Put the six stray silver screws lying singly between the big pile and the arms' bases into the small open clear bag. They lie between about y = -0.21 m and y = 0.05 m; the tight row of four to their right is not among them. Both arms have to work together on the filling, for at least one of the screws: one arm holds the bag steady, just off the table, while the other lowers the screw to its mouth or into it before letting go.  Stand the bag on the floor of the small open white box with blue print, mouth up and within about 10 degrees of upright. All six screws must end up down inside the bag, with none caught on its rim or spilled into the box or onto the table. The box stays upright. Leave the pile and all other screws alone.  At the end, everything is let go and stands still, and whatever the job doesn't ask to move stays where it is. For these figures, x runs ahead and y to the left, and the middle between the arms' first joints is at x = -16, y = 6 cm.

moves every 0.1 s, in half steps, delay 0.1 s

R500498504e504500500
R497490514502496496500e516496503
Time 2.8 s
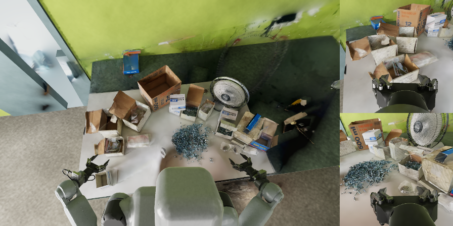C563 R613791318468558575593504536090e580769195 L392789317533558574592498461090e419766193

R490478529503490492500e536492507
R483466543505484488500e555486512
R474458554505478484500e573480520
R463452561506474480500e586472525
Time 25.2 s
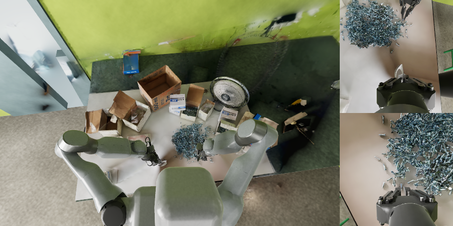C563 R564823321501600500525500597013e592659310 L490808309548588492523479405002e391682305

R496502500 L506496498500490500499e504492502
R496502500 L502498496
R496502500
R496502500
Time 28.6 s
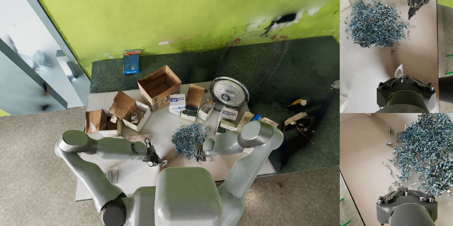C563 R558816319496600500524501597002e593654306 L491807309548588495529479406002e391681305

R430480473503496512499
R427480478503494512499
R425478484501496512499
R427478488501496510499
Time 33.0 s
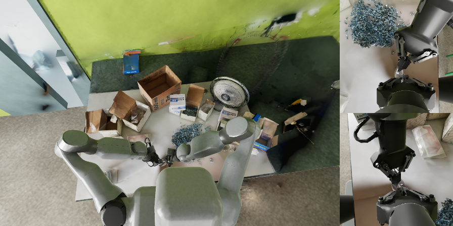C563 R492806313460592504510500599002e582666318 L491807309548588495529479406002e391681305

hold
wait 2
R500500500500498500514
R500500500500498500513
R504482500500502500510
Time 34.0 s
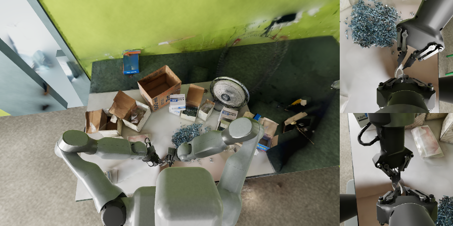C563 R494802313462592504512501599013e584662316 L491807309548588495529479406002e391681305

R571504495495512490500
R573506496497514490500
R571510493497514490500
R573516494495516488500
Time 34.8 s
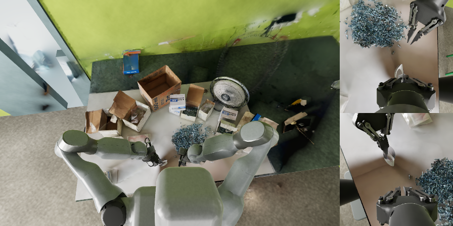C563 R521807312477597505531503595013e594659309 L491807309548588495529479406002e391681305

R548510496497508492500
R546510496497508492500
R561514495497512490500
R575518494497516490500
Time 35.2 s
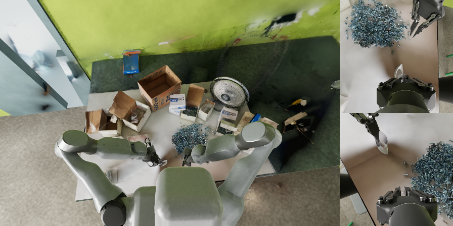C563 R532809311484599504538502592013e595657307 L491807309548588495529479406002e391681305

R549512494496510494500e498490494
R549512494497510492500e492488497
R563514495497512490500
R571518495495514488500
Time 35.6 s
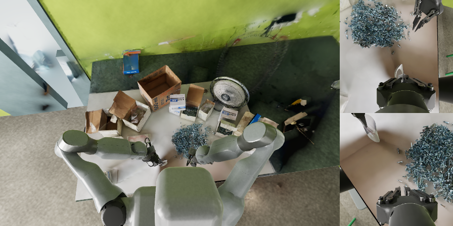C563 R543812310490599503546502589013e596656306 L491807309548588495529479406002e391681305

R548512498497510492500
R538512501498508494500
R538514497496510494500e492500505
R539516495496510494500e487500509
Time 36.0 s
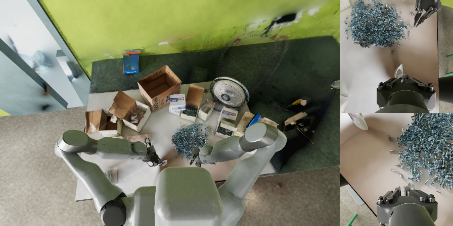C563 R553815309496600501552501585013e597657306 L491807309548588495529479406002e391681305

R524510496498504496500
R512514497
R504520498498502498500
R504520496
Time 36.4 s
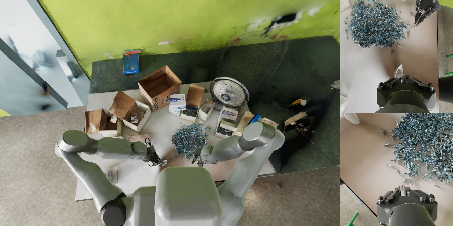C563 R557818309499600501555500583013e596657307 L491807309548588495529479406002e391681305

R500516498
R500512500
R500512500
R500512500500500498500
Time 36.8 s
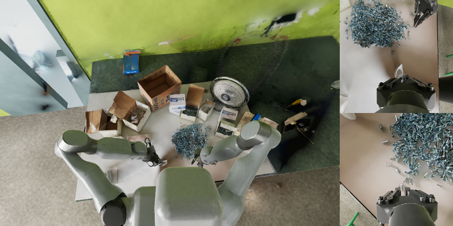C563 R558821309499600500556501583013e595660309 L491807309548588495529479406002e391681305

R500512500
R498510498
R498504498
R498502500
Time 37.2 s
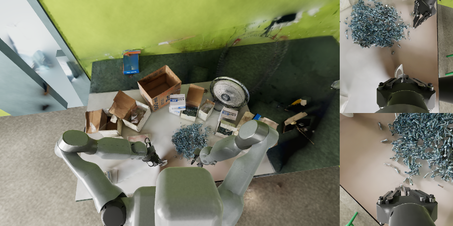C563 R558823309501600500556500583013e594662311 L491807309548588495529479406002e391681305

hold
hold
R498504500500502502487
R498506500500502502487
R498504496498500500493
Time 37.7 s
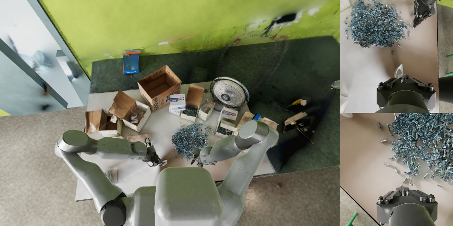C563 R558823309500600500556500583005e594662311 L491807309548588495529479406002e391681305

R500502496
R500502496
R500502496
R500502496
R500502496
R500502496
R500502496
R500502496
R500502496
R500502496
R500502496
R500502496
R496476496500498502499
R492450497
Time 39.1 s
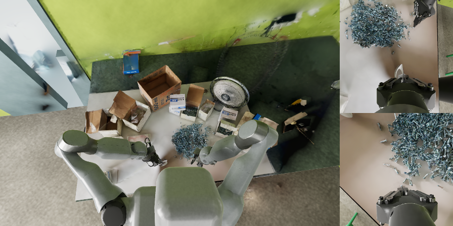C563 R558822309500600500556500583002e594662310 L491807309548588495529479406002e391681305

R468450502503492508499
R447464506505488512499
R432474503503486512499
R425476506505486512499
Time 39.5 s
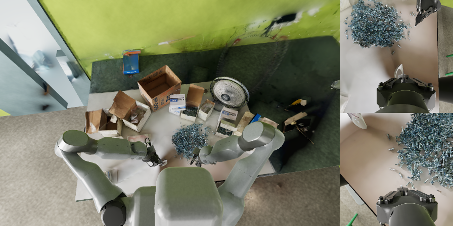C563 R551815309495600502551501586002e595656306 L491807309548588495529479406002e391681305

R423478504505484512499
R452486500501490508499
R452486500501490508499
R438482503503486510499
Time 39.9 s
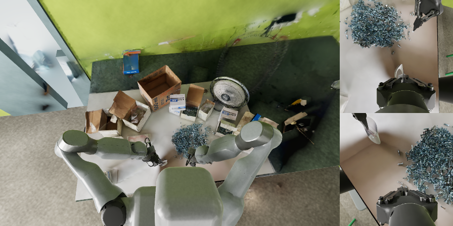C563 R539811310488599503544502590002e592655307 L491807309548588495529479406002e391681305

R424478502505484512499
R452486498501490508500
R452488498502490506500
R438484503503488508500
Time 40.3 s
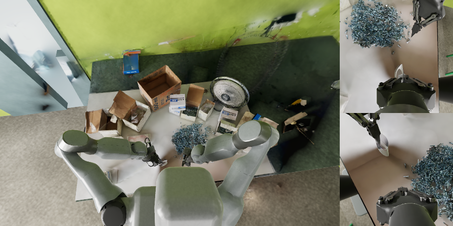C563 R528808311481598504536503593000e590654308 L491807309548588495529479406002e391681305

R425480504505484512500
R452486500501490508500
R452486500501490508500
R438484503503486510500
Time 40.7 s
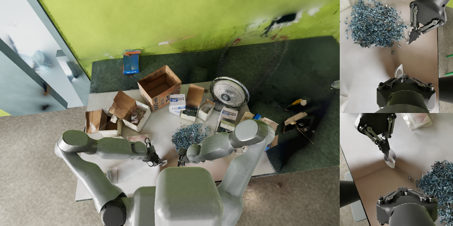C563 R516805312475597505528502596000e586654310 L491807309548588495529479406001e391681305

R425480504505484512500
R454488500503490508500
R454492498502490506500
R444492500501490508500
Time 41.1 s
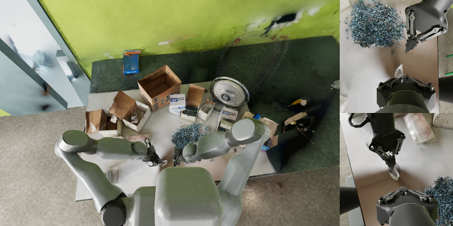C563 R505802313468595505520501598000e583655312 L491807309548588495529479406001e391681305

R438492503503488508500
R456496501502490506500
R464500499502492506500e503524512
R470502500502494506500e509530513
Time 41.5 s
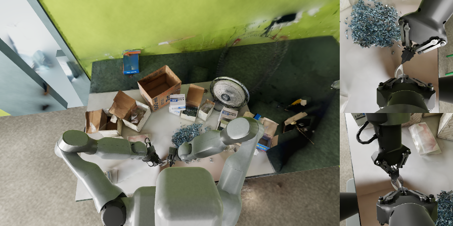C563 R496801313463593505514500599000e579657314 L491807309548588495529479406001e391681305

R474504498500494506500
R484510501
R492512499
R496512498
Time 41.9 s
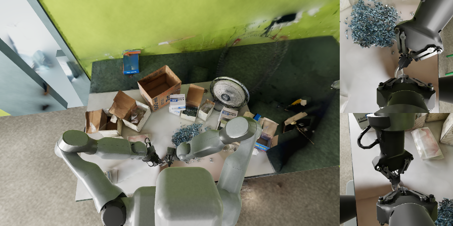C563 R492802314460592504511500599000e580661316 L491807309548588495529479406001e391681305

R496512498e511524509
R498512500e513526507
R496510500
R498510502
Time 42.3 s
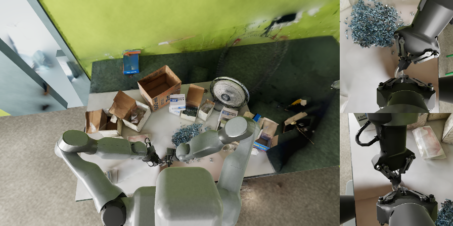C563 R491805313460592504510501599000e580665318 L491807309548588495529479406001e391681305

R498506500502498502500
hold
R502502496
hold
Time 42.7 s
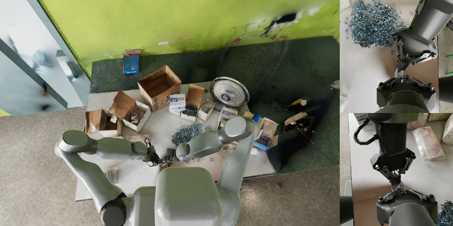C563 R490806314459591504509500600000e581666318 L491807309548588495529479406001e391681305

hold
R506482498498502498514
R508464499498504496514
R520468502498508494512
R534482501497512492500
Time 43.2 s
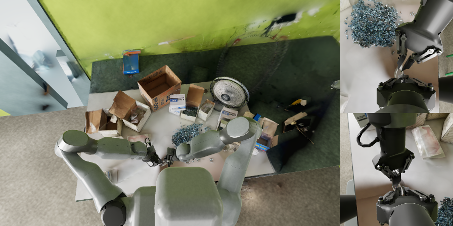C563 R493802313462592504512501599011e582663317 L491807309548588495529479406001e391681305

R554498500495518488500
R568508499495520484500
R560510497497518486500
R558516496495518486500
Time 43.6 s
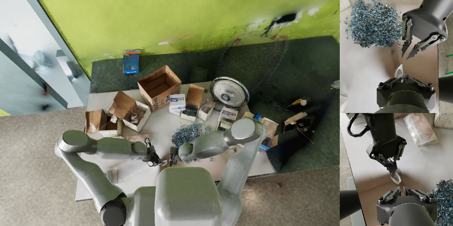C563 R503803312471596505524503597013e585660314 L491807309548588495529479406001e391681305

R567524495493522483500
R558522498495520484500e480488500
R557524494495518484500e476488504
R564526497495518482500
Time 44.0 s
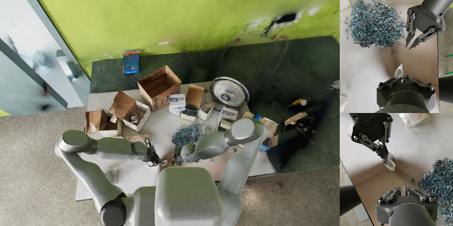C563 R515807311482598504538503592013e584659314 L491807309548588495529479406001e391681305

R560526499493518483500
R552524498495518486500
R544522499495518486500
R537518495495514488500e479500508
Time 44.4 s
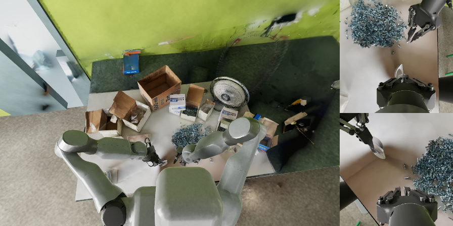C563 R527812311494600502550501586013e582659315 L491807309548588495529479406001e391681305

R528514500497510490500e479498506
R522510502498508494500
R514512503
R508514501
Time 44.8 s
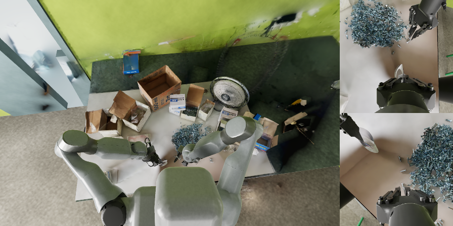C563 R532814310500600500556500583013e580660316 L491807309548588495529479406001e391681305

R506514500
R506512500
R506510502
R506510502
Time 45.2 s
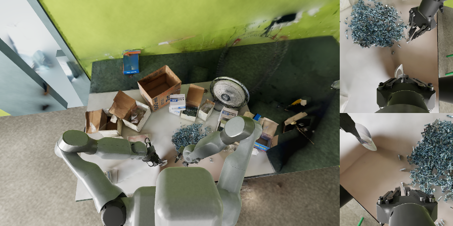C563 R533817310500600500557500582013e580662317 L491807309548588495529479406001e391681305

R504510502
R504508502
R502504502
hold
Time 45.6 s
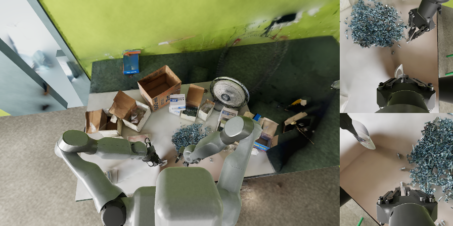C563 R534818310500600500557500582013e580663318 L491807309548588495529479406001e391681305

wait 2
R498506504500486498500
R496512506500472498500
R498514504500474500500
R500514500500482500500
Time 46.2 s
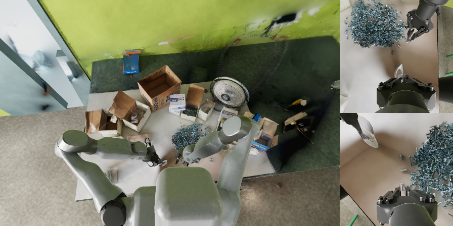C563 R533820311500600500547500588013e578664318 L491807309548588495529479406001e391681305

R502512500498488500500
R500510498498494498500
R502510500
R500510498
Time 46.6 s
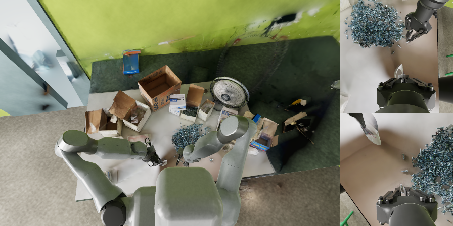C563 R533822311500600500540500592013e577665319 L491807309548588495529479406001e391681305

R498508500
R498504502
Re508506501
Re508506501
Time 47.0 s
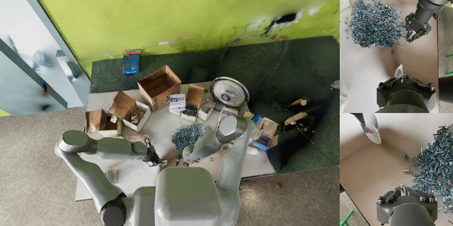C563 R533823311501600500540500592013e576666320 L491807309548588495529479406001e391681305

hold
hold
hold
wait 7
R498504502500500502486
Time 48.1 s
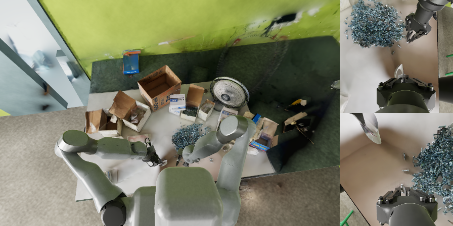C563 R533823311501600500540500592013e577667320 L491807309548588495529479406001e391681305

R498506502500500502486
R498504498500500500493
hold
hold
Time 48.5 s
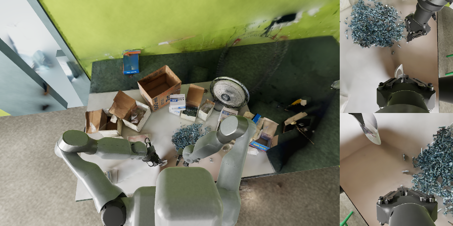C563 R533823311500600500540500592002e577667320 L491807309548588495529479406001e391681305

hold
R496474500500498502499
R492448499500496504499
R463440505505490512499
